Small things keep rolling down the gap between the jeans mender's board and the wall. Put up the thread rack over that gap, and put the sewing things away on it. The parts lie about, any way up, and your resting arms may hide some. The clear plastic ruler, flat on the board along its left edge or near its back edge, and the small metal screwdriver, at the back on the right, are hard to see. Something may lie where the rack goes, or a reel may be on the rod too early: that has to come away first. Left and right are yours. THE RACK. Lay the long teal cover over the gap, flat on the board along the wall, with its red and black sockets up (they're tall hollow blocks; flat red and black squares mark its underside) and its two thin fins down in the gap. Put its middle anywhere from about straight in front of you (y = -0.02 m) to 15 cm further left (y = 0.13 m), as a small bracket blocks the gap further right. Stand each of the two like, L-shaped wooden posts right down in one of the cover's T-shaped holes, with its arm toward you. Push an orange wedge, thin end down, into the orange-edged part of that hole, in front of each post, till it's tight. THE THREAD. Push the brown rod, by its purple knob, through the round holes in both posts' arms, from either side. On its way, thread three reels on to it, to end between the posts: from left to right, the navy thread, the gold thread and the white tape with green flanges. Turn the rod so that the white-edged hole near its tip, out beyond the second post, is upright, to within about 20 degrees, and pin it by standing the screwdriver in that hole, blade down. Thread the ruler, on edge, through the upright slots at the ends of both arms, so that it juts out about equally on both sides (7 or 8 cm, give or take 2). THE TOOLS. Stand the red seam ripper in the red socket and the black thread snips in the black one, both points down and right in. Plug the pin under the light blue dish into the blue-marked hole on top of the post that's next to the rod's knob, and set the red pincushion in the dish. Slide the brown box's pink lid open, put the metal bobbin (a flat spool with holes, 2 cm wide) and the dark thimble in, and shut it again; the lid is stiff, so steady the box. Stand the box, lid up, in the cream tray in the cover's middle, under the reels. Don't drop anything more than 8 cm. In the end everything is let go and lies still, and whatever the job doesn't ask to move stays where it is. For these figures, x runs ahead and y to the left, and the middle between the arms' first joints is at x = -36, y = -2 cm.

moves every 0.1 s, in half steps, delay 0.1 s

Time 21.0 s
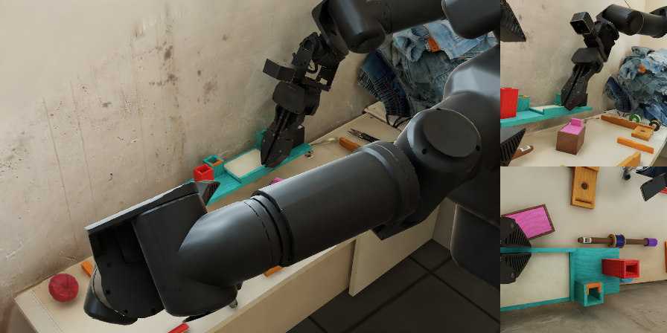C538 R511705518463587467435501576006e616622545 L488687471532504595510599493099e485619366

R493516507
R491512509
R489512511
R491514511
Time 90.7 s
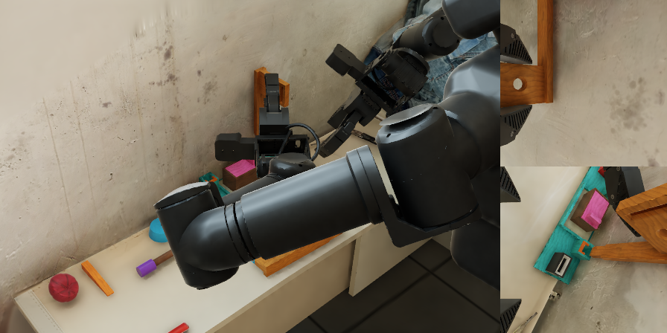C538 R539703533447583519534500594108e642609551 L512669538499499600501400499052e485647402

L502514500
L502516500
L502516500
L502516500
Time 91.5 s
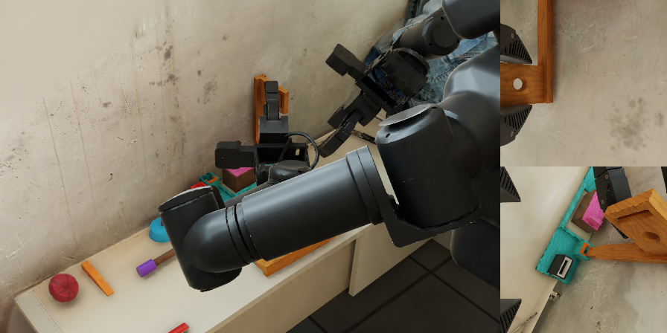C538 R539703533447583519534500594108e642609551 L512673538499498600501400498052e485649402

L502506498
L502506498
L502506498
L502504500
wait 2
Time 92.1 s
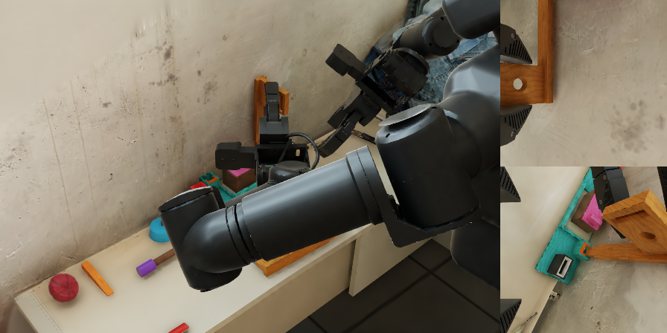C538 R539703533447583519534500594108e642609551 L513673538499499600501400499052e486649402

hold
L498504500
L498506500498500498490
L498516500
L498522500
L498522500
L498518500
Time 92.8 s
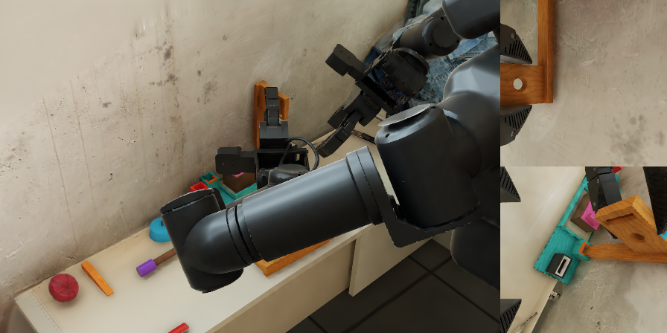C538 R539703533447583519534500594108e642609551 L513677538499500600500400500052e486650403

L498514500
L498508500
L498506500
L498508500
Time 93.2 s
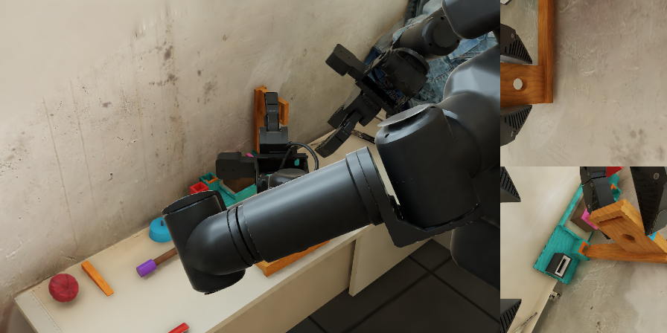C538 R539703533447583519534500594108e642609551 L513679538499500600500400500052e487651403

L498510500
L498510500
L498508500
L498506500
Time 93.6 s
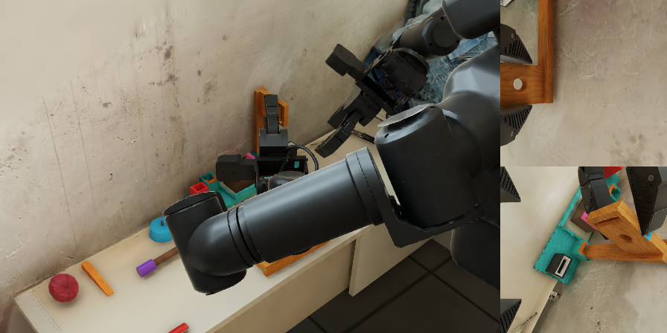C538 R539703533447583519534500594108e642609551 L513680538499499600500400499052e487651403

L498506500
L498506500
L498506500
L498506500
L498506500
L498506500
L498506500
L498506500
L498506500
L498506500
L498506500
L500502500
L502500500
L502500500500500500514
L502500500500500500514
L500500500500500500512
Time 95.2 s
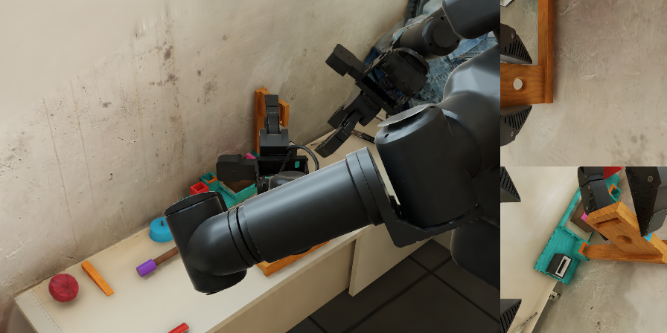C538 R539703533447583519534500594108e642609551 L513681538500499600500400499059e487652403

L498496500502500500505
L498496502
L498496502
L500496500
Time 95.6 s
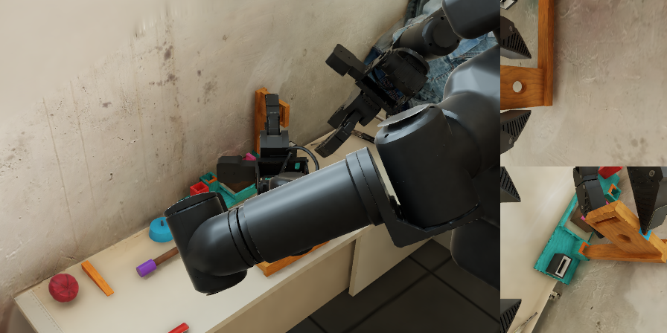C538 R539703533447583519534500594108e642609551 L513681538499499600500400499064e487652403

L500496500
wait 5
L500500480
L500500462
L500504440
L501504430
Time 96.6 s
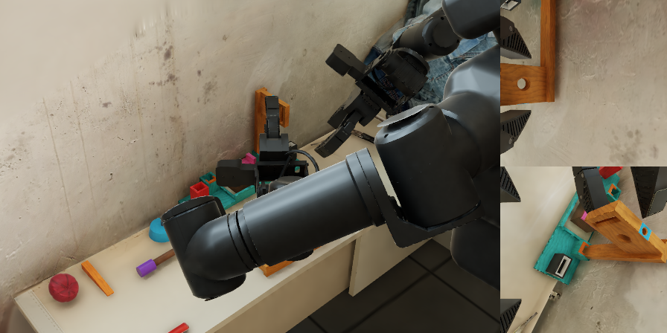C538 R539703533447583519534500594108e642609551 L513680533500498600500400498064e486651399

L503506454
L503506470495510510500
L501506472492520519500
L491510471491522527500
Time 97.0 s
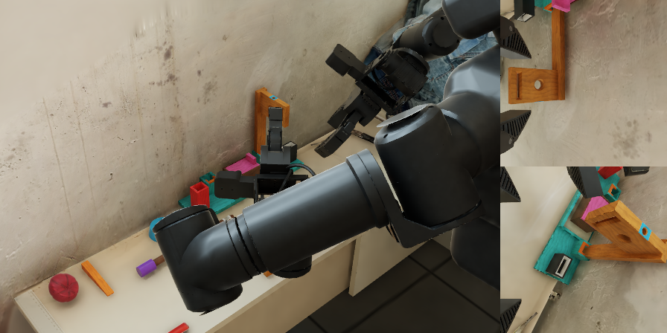C538 R539703533447583519534500594108e642609551 L514681524505500600504400500064e485647391

L492512475493524529500
L490514479495524530500
L486514480495524530500
L488512483497524532505
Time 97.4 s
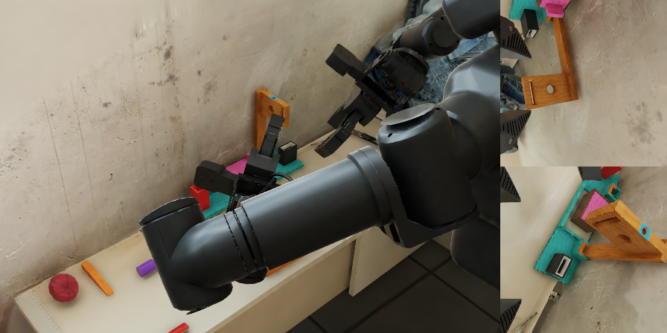C538 R539703533447583519534500594108e642609551 L514683518525508596527404501064e482638385

L486510482499524532505
L490510483501524530505
L487508485501522530500
L489510485503522530500
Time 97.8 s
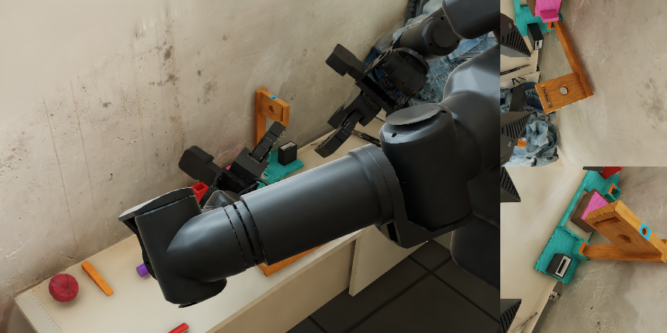C538 R539703533447583519534500594108e642609551 L514685514540515590548412493069e481633384

L489508485505522531500
L489510487505522531500
L489506487505524531500
L491506489505524529500
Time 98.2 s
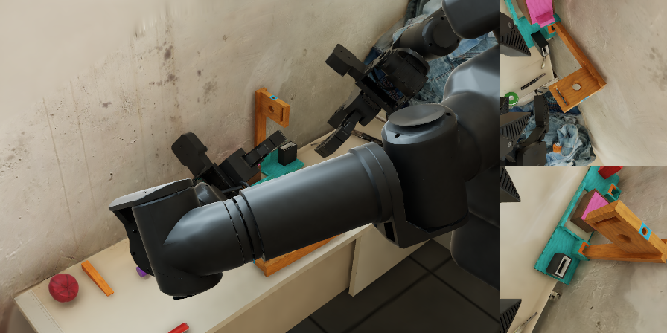C538 R539703533447583519534500594108e642609551 L513687511550521584562424482069e480631384

L491506489507524529500
L493508489509524529500
L493508489509522529500
L495508489509522529505
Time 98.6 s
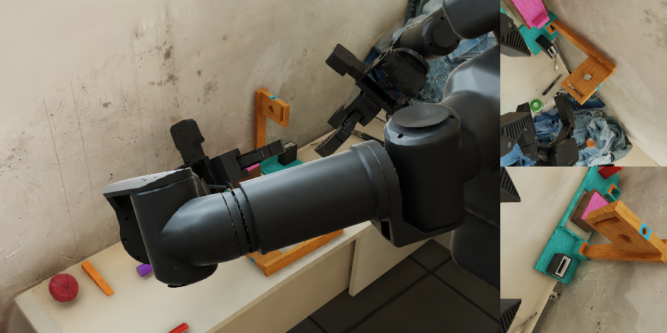C538 R539703533447583519534500594108e642609551 L512689508561529574573442463069e479628387

L495506487509524529505
L493504489511524529500
L493502491511524527500
L493504491511524527500
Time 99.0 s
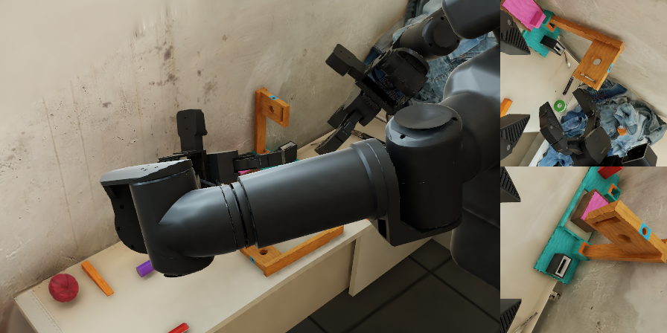C538 R539703533447583519534500594108e642609551 L512690505567537565574461446074e478627390

L493504491511524527500
L495506489511524527500
L495506489511526527500
L495504489512526525500
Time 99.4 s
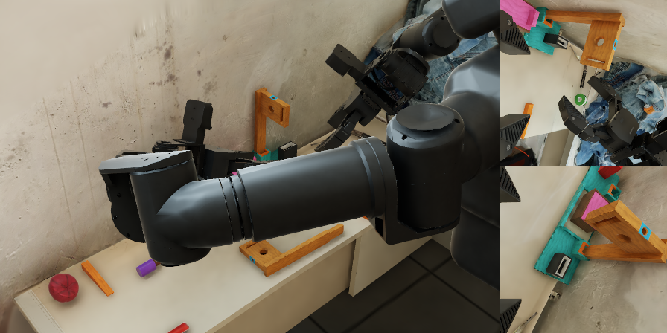C538 R539703533447583519534500594108e642609551 L511692502570546555568480430074e478626393

L493504491514526525500
L495504489514526525500
L495504489512526525500
L495504489512528525505
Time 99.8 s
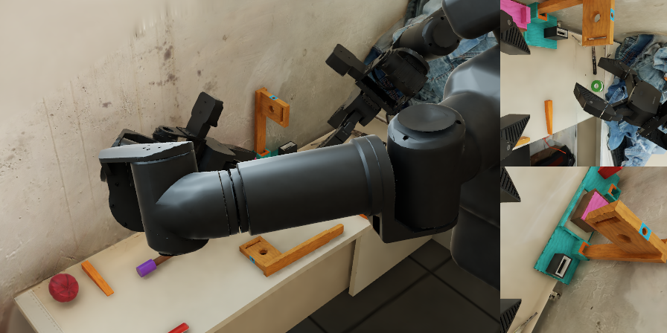C538 R539703533447583519534500594108e642609551 L510693499570555545555499416074e477624396

L495504489512528525505
L495506489510528525505
L495504487510528525500
L495504489510528523500
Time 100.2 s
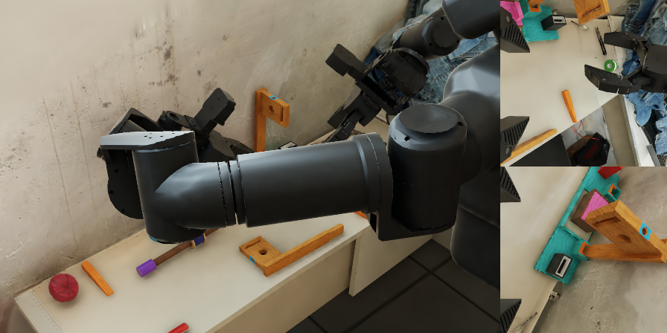C538 R539703533447583519534500594108e642609551 L510694497568564536538512408079e477623399

L495504487508530523500
L495506487508530523500
L495504487508532523500
L495506485506532521500
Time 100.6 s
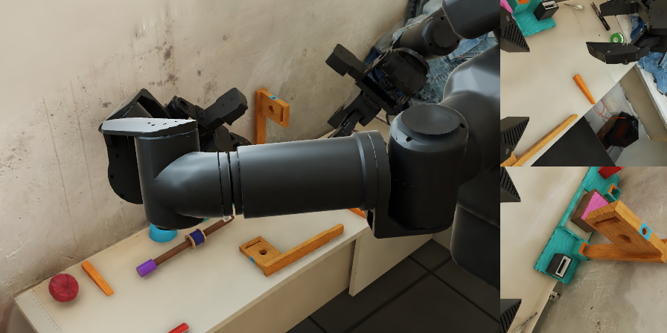C538 R539703533447583519534500594108e642609551 L509696493563574524510522403079e477621404

L495506487506532521500
L493506485504532520500
L495506485502534520500
L495506485500534518500
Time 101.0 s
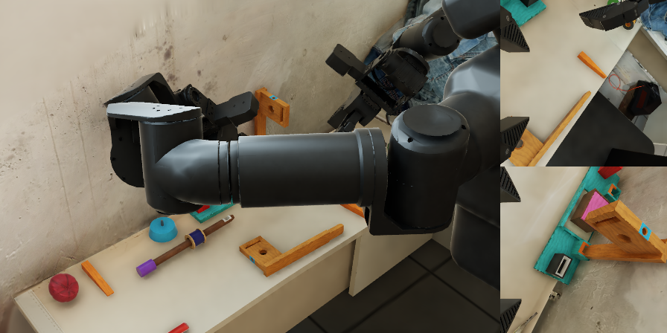C538 R539703533447583519534500594108e642609551 L508698490555583511483525405079e478619410

L495506485498534518500
L492508483496536516500
L494508481495536514500
L492510479493534513500
